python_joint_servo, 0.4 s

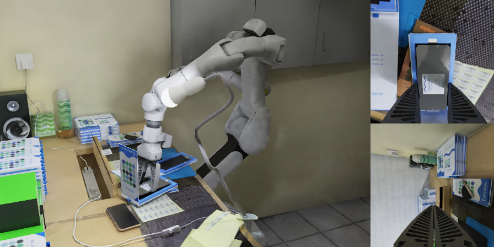R joints -127 12 9 -167 96 -14 -56, 434 -253 268, 92 0 -38, -38 0 -92, 0. L joints -20 30 146 -61 2 -34 -40, 621 307 49, 16 8 -98, -43 90 0, 69. Camera 972 1679 820, -33 -88 -34, -94 35 0
right.servo_j([-2.218, 0.210, 0.156, -2.913, 1.677, -0.246, -0.983])
right.gripper.move(0.000)
left.servo_j([-0.357, 0.530, 2.540, -1.065, 0.042, -0.597, -0.701])
left.gripper.move(0.069)

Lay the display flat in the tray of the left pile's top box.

left.servo_j([-0.366, 0.542, 2.539, -1.106, 0.044, -0.556, -0.704])
left.gripper.move(0.065)
